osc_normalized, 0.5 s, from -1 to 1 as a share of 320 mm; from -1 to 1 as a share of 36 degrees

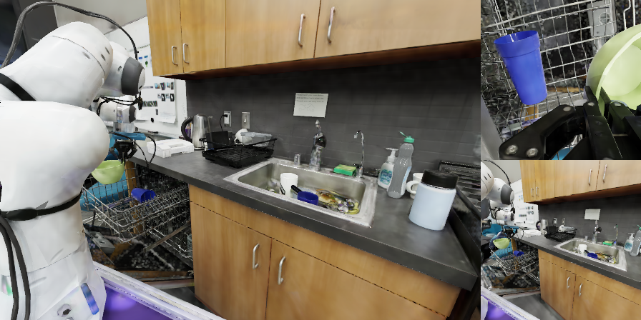R 548 483 8, -12 7 -99, -87 47 13, 8. Camera -153 -410 319, 91 32 -28, 34 -94 2

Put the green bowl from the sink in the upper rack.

[0.001, -0.001, -0.183, 0.000, 0.000, 0.000, 1.00]
